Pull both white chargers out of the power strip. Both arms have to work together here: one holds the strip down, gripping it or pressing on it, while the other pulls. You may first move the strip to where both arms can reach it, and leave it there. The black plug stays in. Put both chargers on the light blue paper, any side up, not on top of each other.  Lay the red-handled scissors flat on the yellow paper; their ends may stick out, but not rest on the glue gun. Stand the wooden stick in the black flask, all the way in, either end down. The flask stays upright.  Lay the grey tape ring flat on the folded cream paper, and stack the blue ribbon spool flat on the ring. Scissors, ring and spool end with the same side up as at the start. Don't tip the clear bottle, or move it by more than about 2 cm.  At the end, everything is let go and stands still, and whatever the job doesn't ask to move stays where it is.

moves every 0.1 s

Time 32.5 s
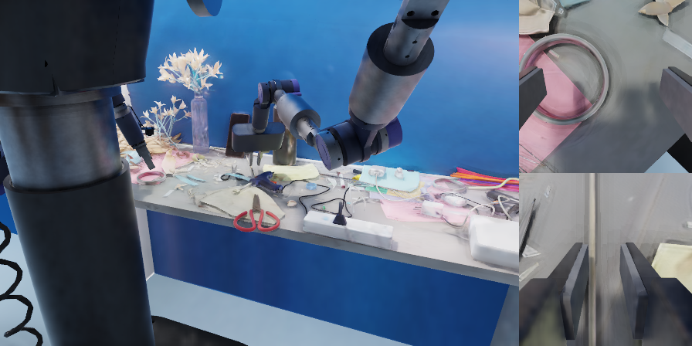C522 R495601529491583555599500516019e535548406 L417589497532594513537500407070e347568434

R506499461484497498500
R505502470490498498500
R504503481497499499500
R502503489
R501502497
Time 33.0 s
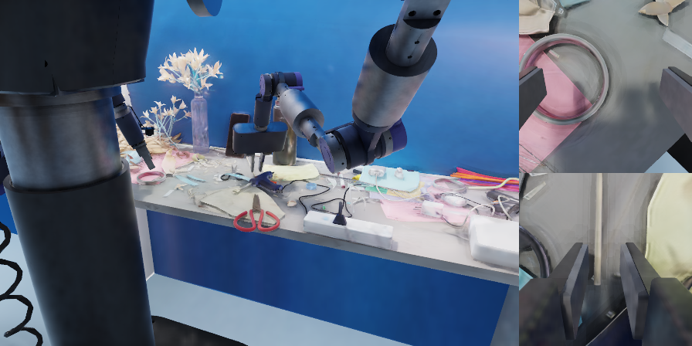C522 R497601516491590542598501519019e536549404 L417589497532594513537500407070e347568434

hold
hold
R499502496500502501495
R497505492500503501495
R498507494
R499507498
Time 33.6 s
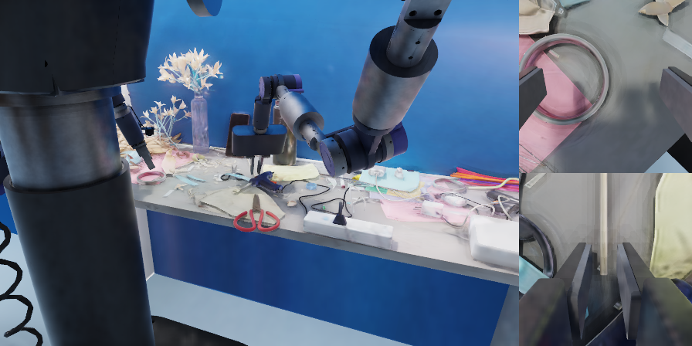C522 R496603514491590542599502517015e536550403 L417589497532594513537500407070e347568434

R500504500
hold
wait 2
R499501500
R499502500
hold
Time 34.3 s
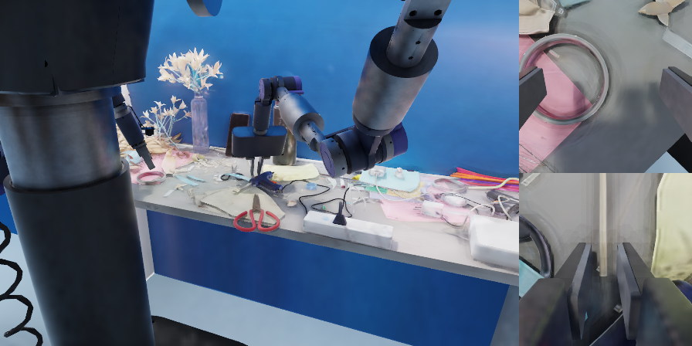C522 R496604514491590542599502517015e536551402 L417589497532594513537500407070e347568434

R500502499
R500503500
hold
R500501500
R500502500
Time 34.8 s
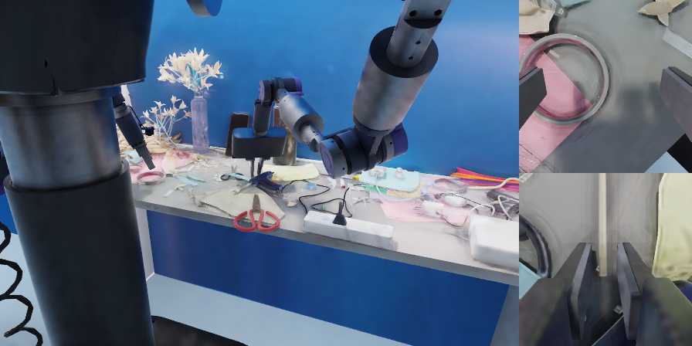C522 R496605514491590542599502517015e536551402 L417589497532594513537500407070e347568434

hold
R500502500
R500502500
R500500500
hold
R501500499
R501499499
hold
R500500500500500500485
R499500500500500500485
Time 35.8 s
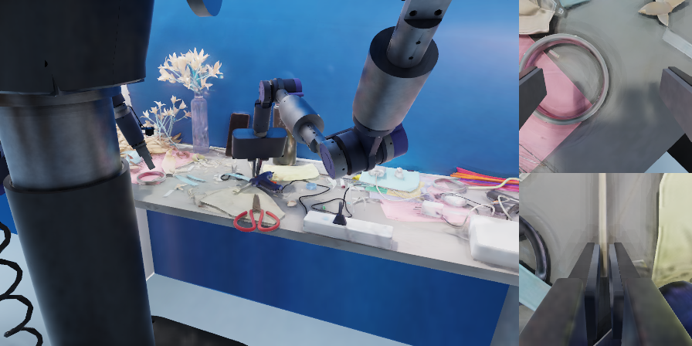C522 R496605514491590542599502517005e536551402 L417589497532594513537500407070e347568434

R499500499500500500495
R500500500500500500495
R500500500500500500495
hold
R500497500500503500495
R500494500500505500495
R497486496499507502495
R494479493499509504495
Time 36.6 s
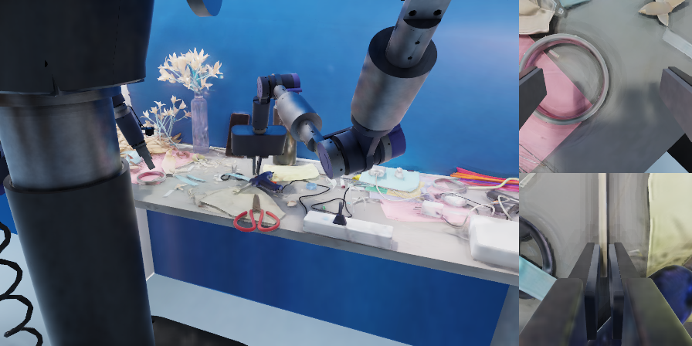C522 R496601512493590542600504507005e535551402 L417589497532594513537500407070e347568434

R489470491498510507495
R484462488497511510495
R479454490496515515495
R475448493494518519495
R474443497494519520495
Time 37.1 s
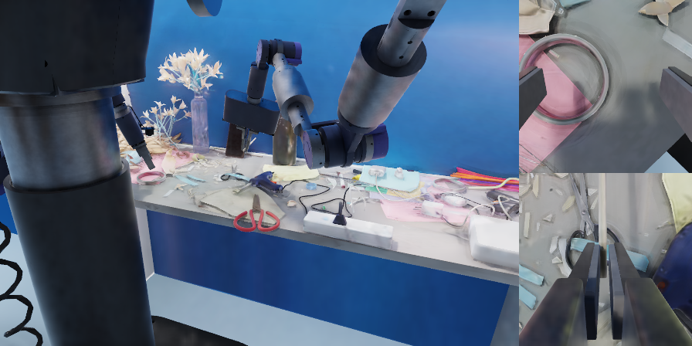C522 R486578508481591538593529477005e527547406 L417589497532594513537500407070e347568434

R474440499494520520495
R477438502494520520495
R480436505494520520495e488478520
R484436507495520520495e493476521
R488435510495520520495
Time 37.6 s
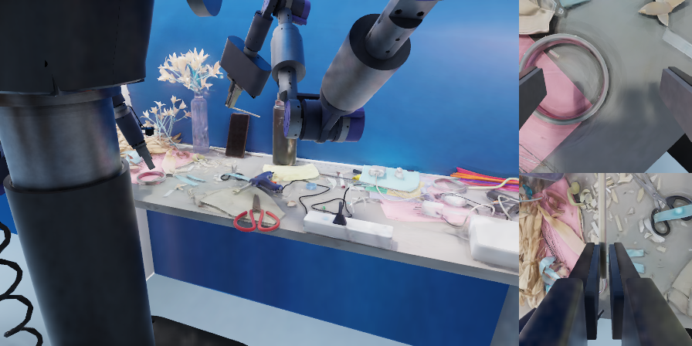C522 R476544510462584539558555440005e518535415 L417589497532594513537500407070e347568434

R493436513494520520495
R497437515495519520495
R504442520495520520495e504475519
R511447524494520520495e511476519
R519450527494520520495
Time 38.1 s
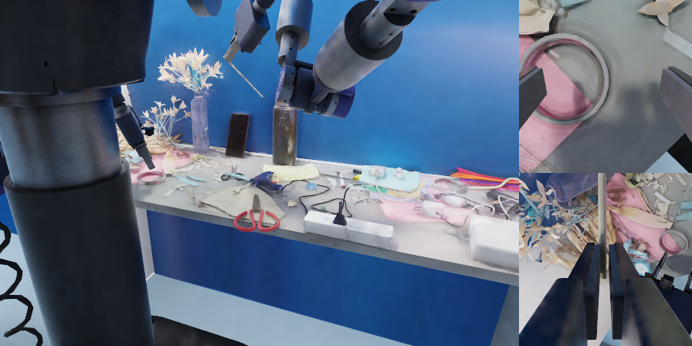C522 R477512520447570547507559420005e516521425 L417589497532594513537500407070e347568434

R522450527495521520495
R526452527495521520495
R529455527494520520495e517481514
R533464526494520520495e522488511
R539472525495521520495
